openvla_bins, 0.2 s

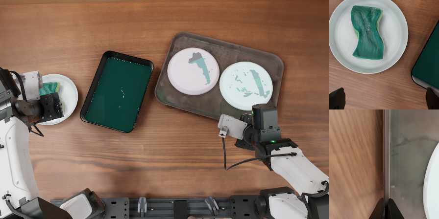R 240 52 912, -17 -20 96, 26 -95 -16, 5. L -335 -6 796, -5 -9 99, 98 -22 3, 79. Camera 920, -2 -30 -95

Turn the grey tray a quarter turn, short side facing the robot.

113 129 128 128 134 146 0 129 128 125 129 127 127 216
